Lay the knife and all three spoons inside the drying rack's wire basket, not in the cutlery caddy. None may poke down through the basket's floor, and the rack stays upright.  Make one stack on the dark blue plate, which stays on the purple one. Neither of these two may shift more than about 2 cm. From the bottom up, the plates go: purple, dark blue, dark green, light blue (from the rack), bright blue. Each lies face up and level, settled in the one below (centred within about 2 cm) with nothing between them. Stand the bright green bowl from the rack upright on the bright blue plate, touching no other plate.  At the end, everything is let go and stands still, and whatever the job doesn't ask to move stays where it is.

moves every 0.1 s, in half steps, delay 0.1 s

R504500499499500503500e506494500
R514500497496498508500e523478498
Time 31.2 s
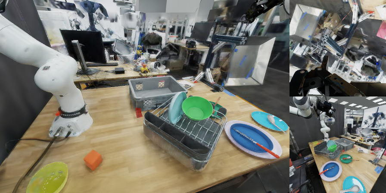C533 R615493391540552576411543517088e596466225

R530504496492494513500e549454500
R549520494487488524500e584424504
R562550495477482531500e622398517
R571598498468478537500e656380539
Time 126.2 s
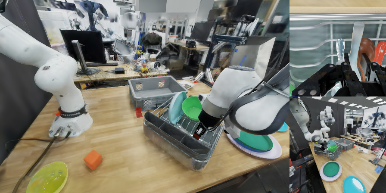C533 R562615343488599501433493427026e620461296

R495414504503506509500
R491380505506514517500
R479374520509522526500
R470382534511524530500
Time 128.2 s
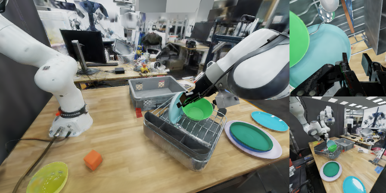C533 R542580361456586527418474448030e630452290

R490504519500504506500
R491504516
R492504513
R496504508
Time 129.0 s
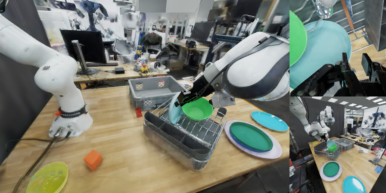C533 R540581363454585527418471450030e630454293

R502498499
R504498499
R504498499
R504498499
R504498499
R504498499
R504498499
R504498499
R504498499
R504498499
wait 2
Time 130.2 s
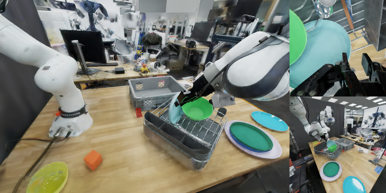C533 R540581363454584528418472450030e630454293

R503500497
R503502497
hold
hold
hold
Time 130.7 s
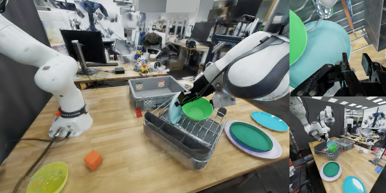C533 R540581363454585528418472450030e630454293

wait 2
R489520506501498502500
R480536509
R478540510
R469546515
R464544519503496503500
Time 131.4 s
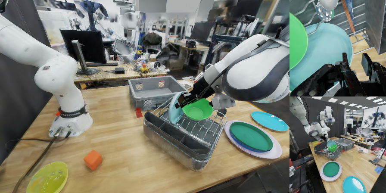C533 R540583362455585527418472450030e629455294

R460542520504496505500
R465536521504496505500
R467534520
R469530519
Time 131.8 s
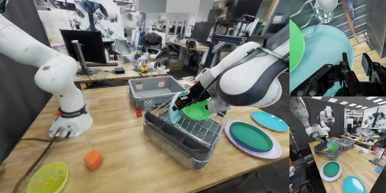C533 R538587363454585527419471449030e627458297

R469528519
R471528519
R471528519
R472526516
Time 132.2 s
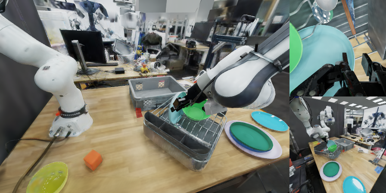C533 R537590364453584527419471449030e626460299

R476522515
R477518512
R481514511
R481512511
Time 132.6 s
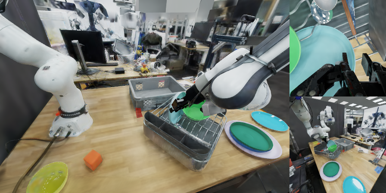C533 R536591365453584526419471449030e625462301

R482512510
R482512510
R484512510503498501471
R490510508502500499471
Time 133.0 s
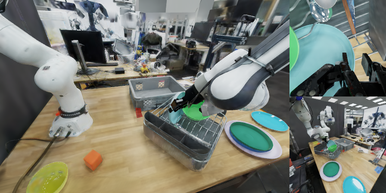C533 R535592365453584527419471448030e625463301

R493506505500500500473
R496500501500500500484
R500496500500500500494
R502494499
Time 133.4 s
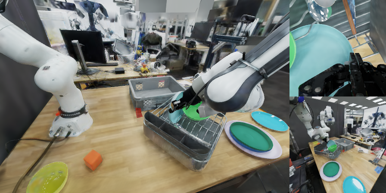C533 R533594366453584527420472448004e623465302

R502494499
R502494499
R502494499
R502494499
R502494499
R502494499
R502494499
R502494499
R502496499
hold
R503502497
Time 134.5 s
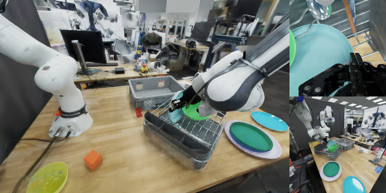C533 R533593367453584528420472448004e623464302

R503502497
R503502497
R503502497
R503502497
R503502497
R503502497
R502502495
R501502497
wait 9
R501486502
R500468506
R498452511
R498440518
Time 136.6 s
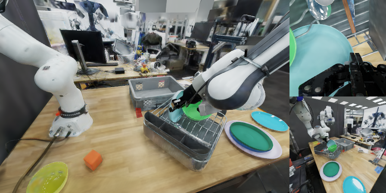C533 R533591367453584527419471448004e624463301

R488428527
R478420535
R469404538494508500497
R459390540485516499497
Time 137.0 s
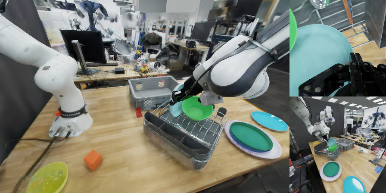C533 R533582369454585526419472449004e625458295

R477378536474524498497
R497370529467528497497
R531388521469526496497
R555410517471524497497
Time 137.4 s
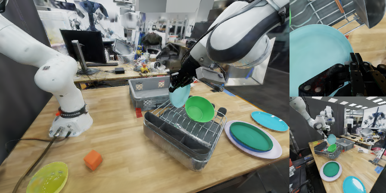C533 R532565373459589519413468463004e625452286

R570444512473522497497
R577468507471522497497
R570480507474520498497
R572490507475520500497
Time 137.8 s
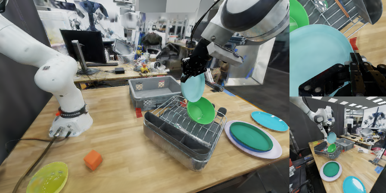C533 R545555374465593510408467480004e631447280

R572496507475520500497
R572500505475520502497
R573502504475520502497
R575502503475520502497
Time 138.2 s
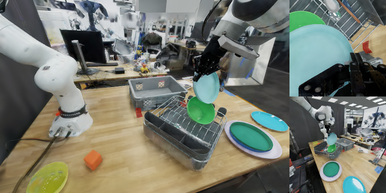C533 R559555374468595501405468495004e635445279

R575502503475518502497
R575502503475518502497
R574502506475520502497
R570502507477520502497
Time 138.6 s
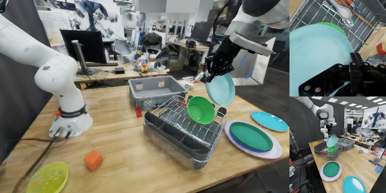C533 R574556374470595491405471510004e638445279

R569502510477520502497
R570504512475520502497
R567502515475518502497
R565508517475520502497
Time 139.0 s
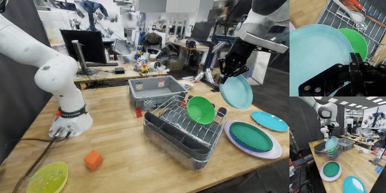C533 R589556372472594482406476525004e641445279

R563514522475520502497
R562526525473522503497
R561534528471522502497
R557546531471522502497
